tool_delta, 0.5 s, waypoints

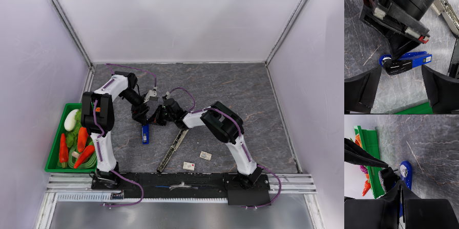R -142 924 476, -80 49 35, 54 84 6, 0. L -157 876 473, 58 76 -27, 6 -38 -92, 80. Camera 954, -2 87 48, 100 2 0

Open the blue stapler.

R497515510497499501500 L491494511501500501501
